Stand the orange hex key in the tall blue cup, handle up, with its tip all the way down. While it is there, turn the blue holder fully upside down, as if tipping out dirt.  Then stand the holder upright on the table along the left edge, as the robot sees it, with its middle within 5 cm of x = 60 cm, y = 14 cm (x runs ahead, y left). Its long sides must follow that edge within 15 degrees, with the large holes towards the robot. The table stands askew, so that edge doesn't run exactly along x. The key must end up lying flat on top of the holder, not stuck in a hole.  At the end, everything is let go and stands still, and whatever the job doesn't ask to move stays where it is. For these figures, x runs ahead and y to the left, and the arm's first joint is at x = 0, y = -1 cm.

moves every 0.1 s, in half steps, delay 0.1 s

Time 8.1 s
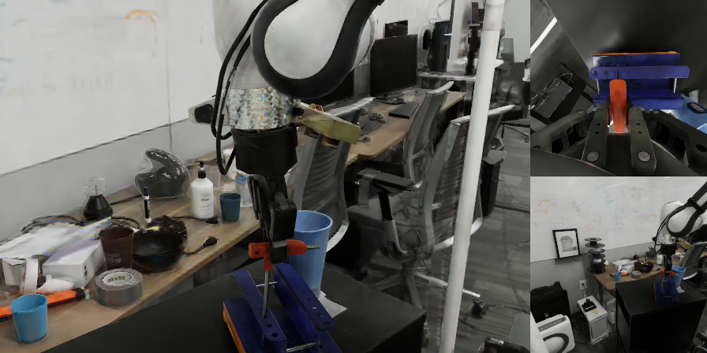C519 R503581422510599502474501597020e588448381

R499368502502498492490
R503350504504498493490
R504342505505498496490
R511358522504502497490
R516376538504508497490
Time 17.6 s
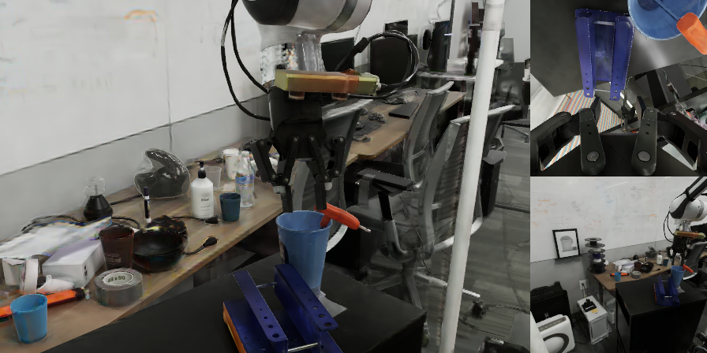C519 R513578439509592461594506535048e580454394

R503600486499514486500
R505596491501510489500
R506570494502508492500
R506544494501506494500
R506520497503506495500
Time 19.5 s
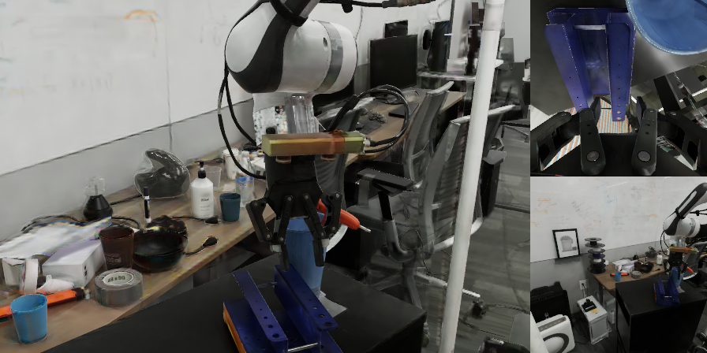C519 R513595437511591459596501529048e571460398

R505498498
R504498500
hold
hold
hold
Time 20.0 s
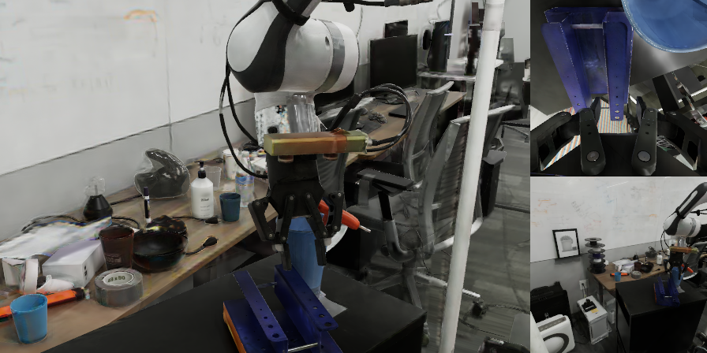C519 R514594437512591459596501529048e572460398

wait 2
R500506500
R499512497
R500528496
R499544493
R500558491
R497566489
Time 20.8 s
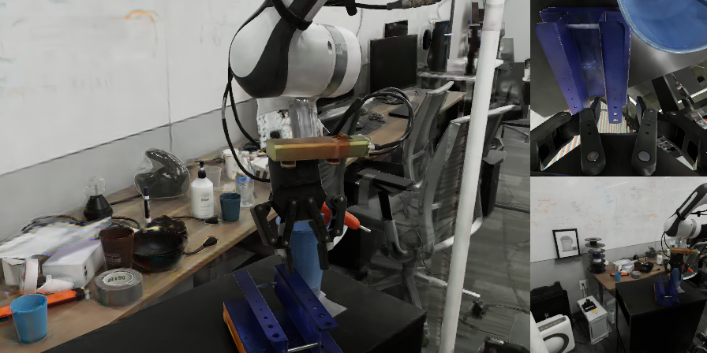C519 R515598437512591461596500529048e571460398

R494566490
R490560490
R485546490
R500500500500500500500
hold
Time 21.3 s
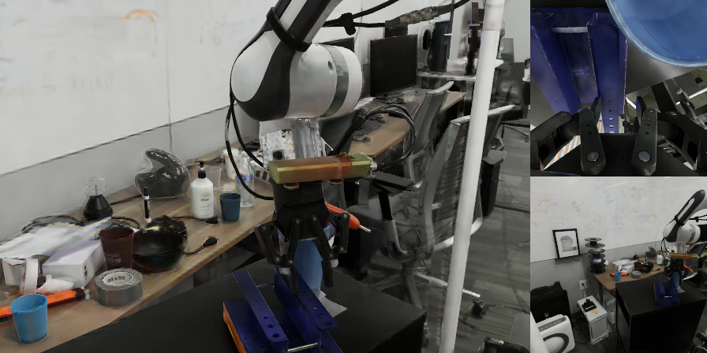C519 R517603436513591462596498529048e569462399

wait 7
R496498500499500502480
R492496498496502503480
R488494498496502503515
R484492496494502503525
R484494496494502503529
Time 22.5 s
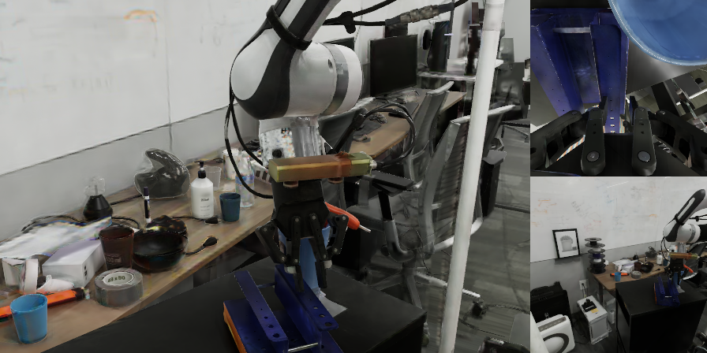C519 R516602436513592462596499529041e569461398

R484494496494502503519
R484494496494502503509
R486494497494502503500
R486494497494502503500
R489496496495502502500
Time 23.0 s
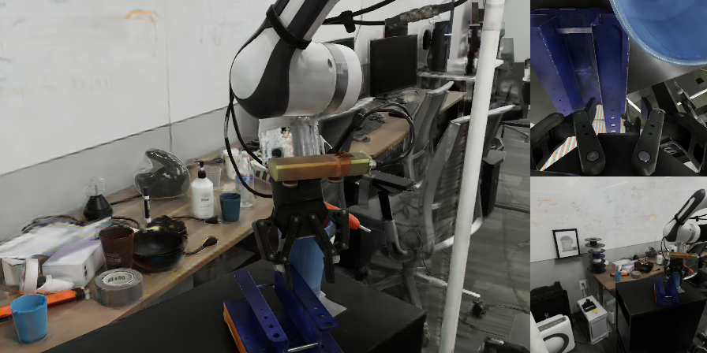C519 R515602436512591461596499528060e569461398

R492498498
R496502500
R497504501
R499506502
R499506502
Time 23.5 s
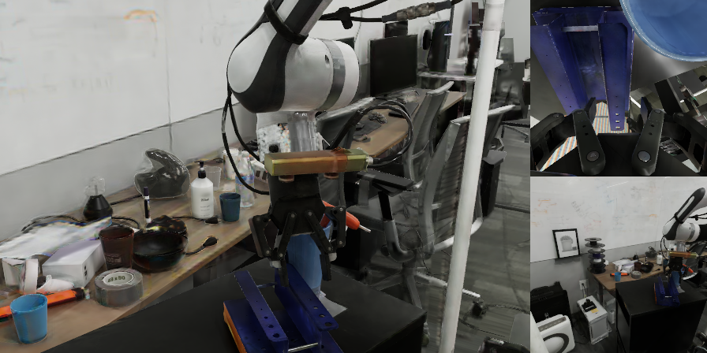C519 R514601436511591460596500527060e569462399

R499506502
R498506499
R498504499
hold
hold
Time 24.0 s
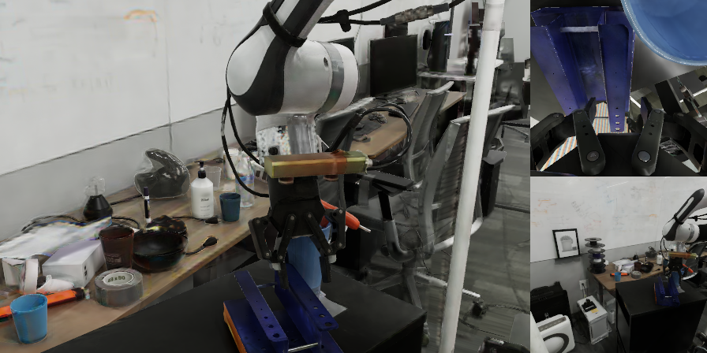C519 R514602436512591459596500528060e569462399

R499502502
R500506500
R501512498
R501516498
R500516500
R500518500
R499520502
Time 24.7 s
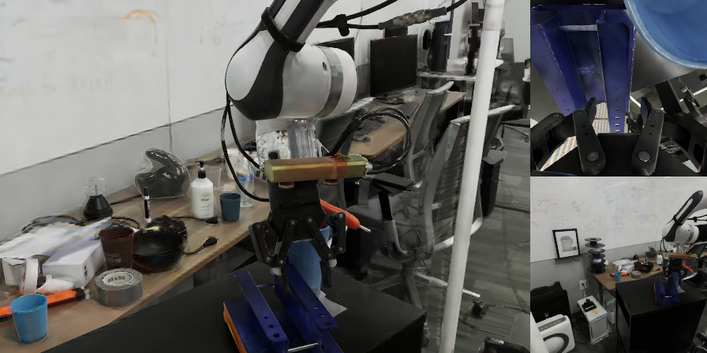C519 R515603435512590458596500528060e568463399

R498516504
R498518504
R498520504
R498518504
R498518504
